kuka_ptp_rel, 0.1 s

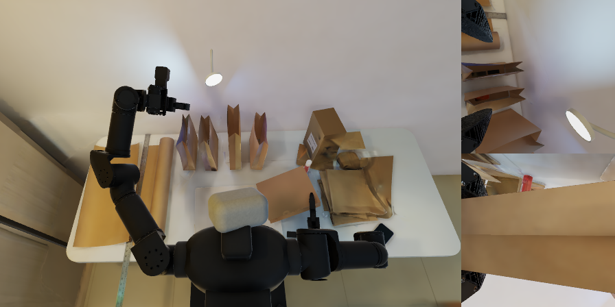R joints -16 -65 87 -110 0 59 -80, 358 -381 147, 99 -8 9, -6 26 96, 69. L joints -103 36 -57 -54 129 85 61, 642 248 522, 59 -11 -80, -18 -98 0, 92. Camera -146 -1 1434, 51 1 -86, -2 -100 -3

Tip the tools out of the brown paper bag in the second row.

R: PTP_REL {A1 0.09, A2 0.69, A3 0.02, A4 0.98, A5 0.21, A6 1.27, A7 -0.63}
R: GRIP(28.1)
